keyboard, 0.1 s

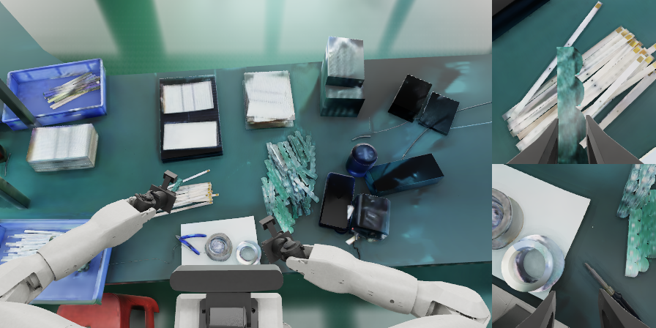R 81 1223 354, -28 86 44, 86 2 51, 35. L -282 1268 550, 23 80 55, 88 7 -47, 22. Camera 1368, 0 88 47, 100 0 0

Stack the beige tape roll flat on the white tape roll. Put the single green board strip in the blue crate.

L> a12 r2 s7 q1 x5
